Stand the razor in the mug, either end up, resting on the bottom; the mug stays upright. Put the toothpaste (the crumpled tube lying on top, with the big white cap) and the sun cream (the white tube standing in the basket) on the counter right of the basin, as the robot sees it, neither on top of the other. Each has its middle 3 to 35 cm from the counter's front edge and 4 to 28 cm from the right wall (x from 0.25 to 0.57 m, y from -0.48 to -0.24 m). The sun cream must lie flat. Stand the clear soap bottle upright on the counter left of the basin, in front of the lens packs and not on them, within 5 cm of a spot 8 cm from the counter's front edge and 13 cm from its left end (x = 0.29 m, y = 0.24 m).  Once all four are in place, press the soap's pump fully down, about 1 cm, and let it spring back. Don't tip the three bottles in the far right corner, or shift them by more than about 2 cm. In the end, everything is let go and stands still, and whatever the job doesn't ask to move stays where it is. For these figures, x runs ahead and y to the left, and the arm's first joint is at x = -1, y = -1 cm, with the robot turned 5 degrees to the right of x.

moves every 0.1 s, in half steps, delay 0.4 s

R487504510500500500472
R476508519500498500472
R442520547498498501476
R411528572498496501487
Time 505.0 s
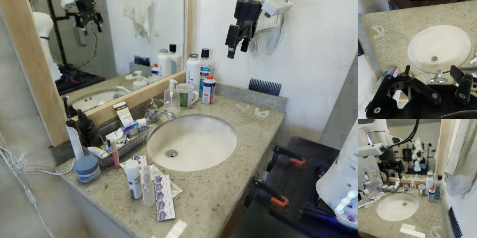C531 R555546427494599513434506425086e633454329

R379538599496494500500
R359548618494494501500
R347556630493492499500
R343558638493490499500
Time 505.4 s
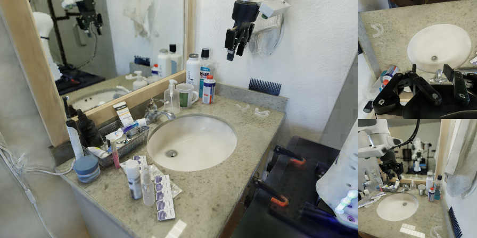C531 R551548429493599514435506425060e629453333

R343560638494490501500
R343560638494490501500
R358562626494490502500
R371566611494490501500
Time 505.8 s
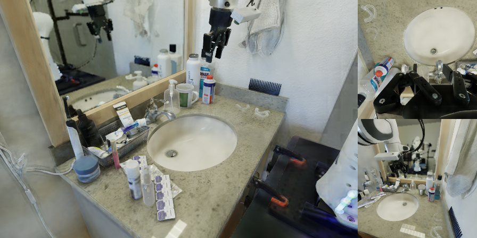C531 R532554443493599511436504423060e612453349

R395566590496492500500
R413562572496492500500
R434552554494492501500
R448542542494494502500
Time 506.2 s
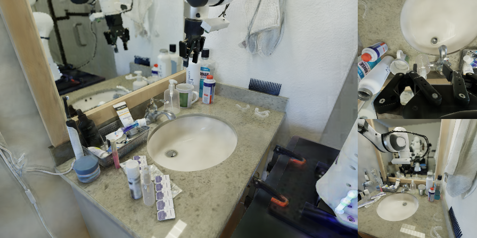C531 R511565461492599509439502421060e591462368

R463530531494494502500
R473522524496496502500
R479512518496496502500
R482506514496496502500
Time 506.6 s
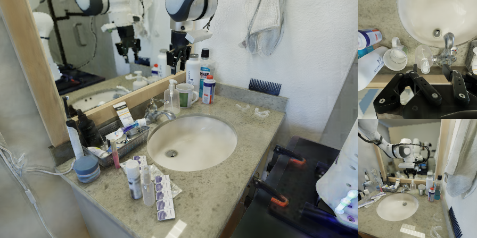C531 R502575468492599508441502419060e581470376

R487500510496496502500
R491496508496496502500
R492494506496496502500
R493494505496496502500
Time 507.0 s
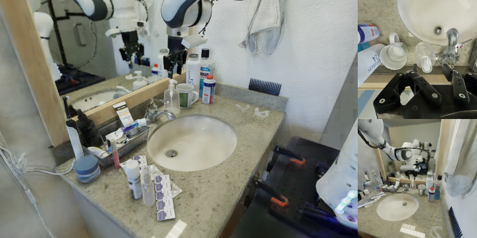C531 R500578470493599508441502419060e578473379

R493494505496496502500
R495496504
R495498504
hold
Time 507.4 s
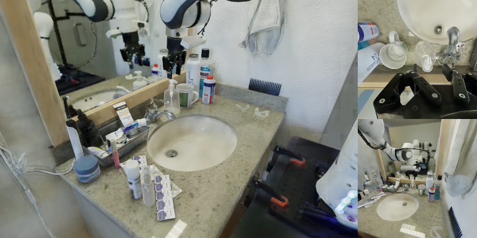C531 R499578471492599507442502419060e578474380

hold
hold
hold
hold
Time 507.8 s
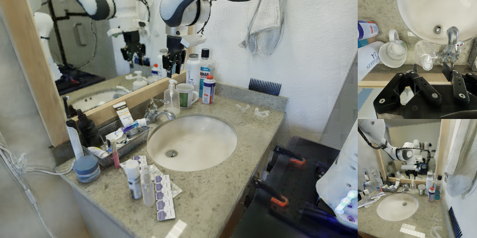C531 R499577471492599506443500418060e578474380

hold
R500514500
R499528503
R495548504
R492562508
R489564511
R487558514
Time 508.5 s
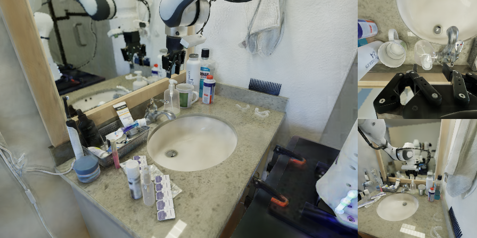C531 R499579471492600505443500418060e577475381

R487546516
R487536516504500505500
R488526514504500505500
R490520513504500505500
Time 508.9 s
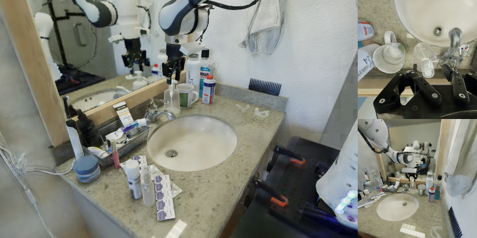C531 R499589471494600504443500418060e575479383

R491514510
R491510510
R491506510
R491502510
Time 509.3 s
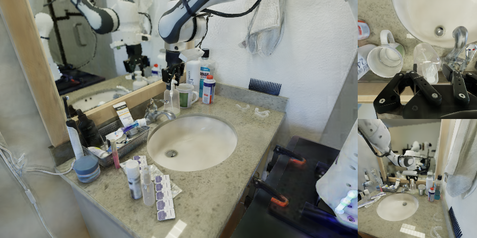C531 R498593471493600504443499418060e574481385

R493502509504500505460
R492502508504500505460
R494502507503500503460
R496502506503500503460
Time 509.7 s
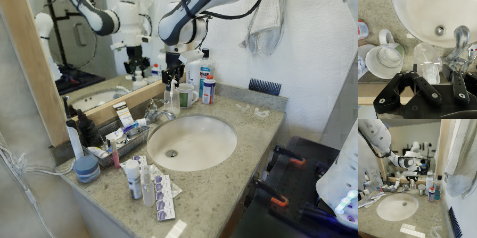C531 R498594472493600504443499418060e573481385

R497502503503500501464
R500502500503500501471
R502502499500500500471
R502502499500500500471
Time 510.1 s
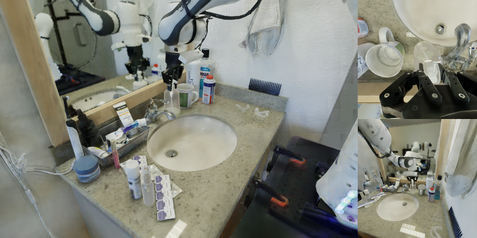C531 R497594473492600505443499418030e573482385

R503502497
R503502497
R503502497
R503502497
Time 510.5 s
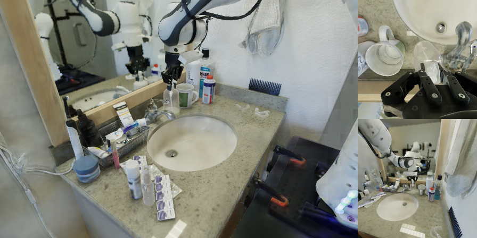C531 R497594473491599506443500418030e574481385

R503502497
R503502497
R503502497
R503502497
R503502497
R503502497
R503502497
R503502497
R507488495
R509474492
R520448485
R529420477
R552408458500494500490
R572404439499490498490
R605416410498484496490
R628428387498482496490
R631440362499478498490
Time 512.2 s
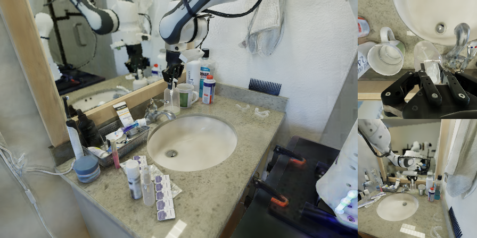C531 R499588471490599506444500417030e577476382

R623448346502476499490
R596456327504474500490
R574460316504474500490
R548466310504474500490
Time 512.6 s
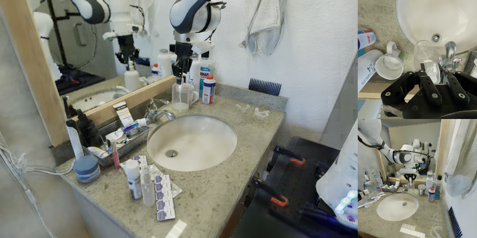C531 R512581460491600503450498413030e586466373

R529468312505476502490
R514472318505476502490
R506474324505478502490
R500476326505480502490
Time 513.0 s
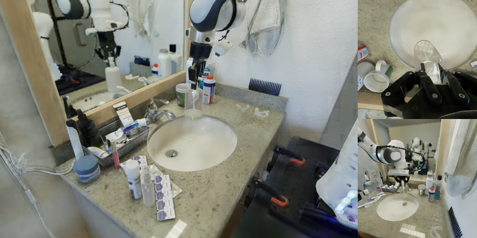C531 R523579430491600501464498407030e601456357

R495478328505484502490
R492478327504484505490
R490478328504486505490
R488478333502486506490
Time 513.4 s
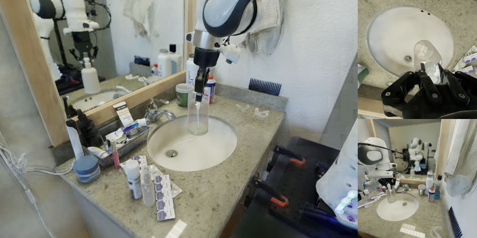C531 R523579402492600500478498402030e611452344

R487478336502486506490
R485480348502488504490
R485482357502490504490
R487490373500494504490
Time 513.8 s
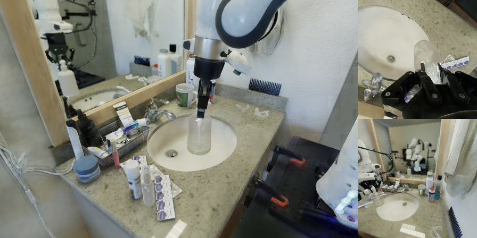C531 R522579378492600500489499401030e618452336

R488498384500496504490
R488510401
R489518413500502504490
R489526429
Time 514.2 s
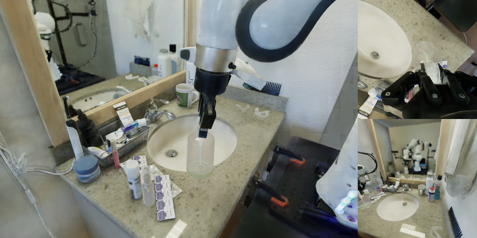C531 R520579355492600500499500400030e623452332

R488532436
R485534445496506502490
R485532450496506502490
R483530459496506502490
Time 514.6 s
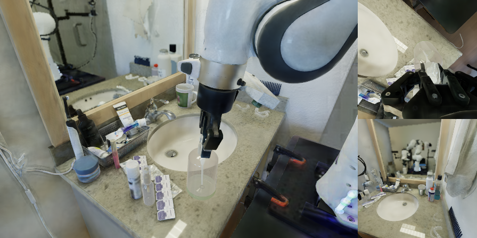C531 R521584341490599501503501400030e623452330

R483526466496506502490
R483522475496506500490
R482518479497508499490
R482512484498508501490
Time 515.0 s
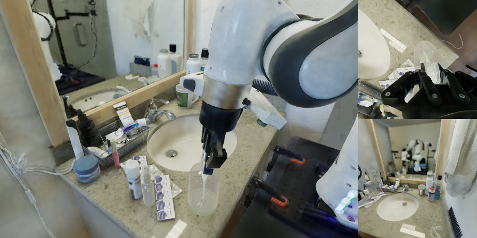C531 R522589335490599501503501400030e619452331

R481508486498506501490
R480504489
R482502493
R483502492
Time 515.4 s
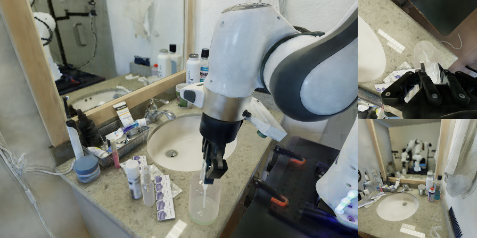C531 R522593333490600500502500400030e616452331

R483502492
R483502492500506500536
R483502492500506500536
R486502493500504500535
